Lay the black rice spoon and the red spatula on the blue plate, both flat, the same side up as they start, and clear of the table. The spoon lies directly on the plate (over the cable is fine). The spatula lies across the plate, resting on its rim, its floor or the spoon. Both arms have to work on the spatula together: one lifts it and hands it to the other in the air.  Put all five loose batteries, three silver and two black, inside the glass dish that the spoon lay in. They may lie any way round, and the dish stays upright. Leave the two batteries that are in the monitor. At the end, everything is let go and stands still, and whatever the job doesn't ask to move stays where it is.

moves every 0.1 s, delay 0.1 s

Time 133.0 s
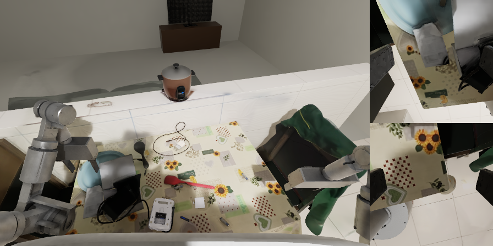C543 R610667336503597525600498498094e623650270 L392664356500600496600500499094e385636302 E500543

B520499492
B520499492
B520499493
B519500493
B519500493
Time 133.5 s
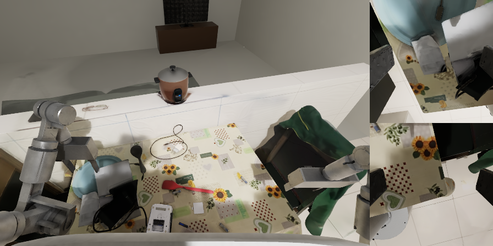C543 R610669337503597525600498497094e622651272 L391665359500600496600500499094e384637305 E500543

B519500493
B519499493
B520499493
B520499493
B520500493
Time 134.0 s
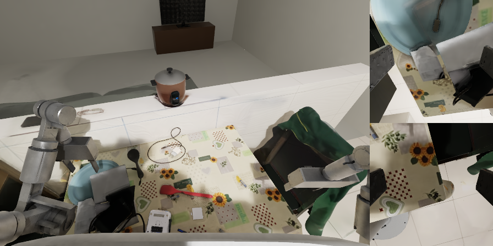C543 R611665337503597525600498498094e624647272 L392661357500600496600500500094e386633303 E500543

B519500493
B519500493
B519499492
B519499492
B519499493
